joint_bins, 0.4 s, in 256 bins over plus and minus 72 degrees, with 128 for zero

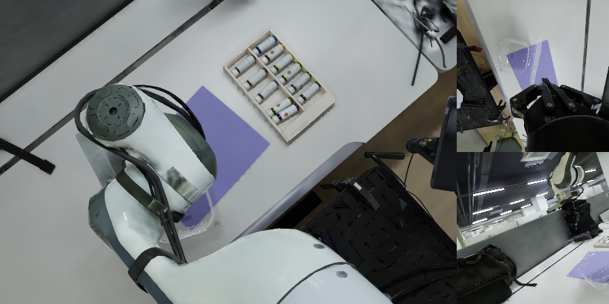R joints -17 3 21 -131 0 135 106, 525 40 261, 1 1 -100, 98 -22 1, 0. Camera 361 1 1001, 9 -8 -99, -66 -75 0

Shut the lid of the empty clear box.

130 130 127 131 128 126 138 0
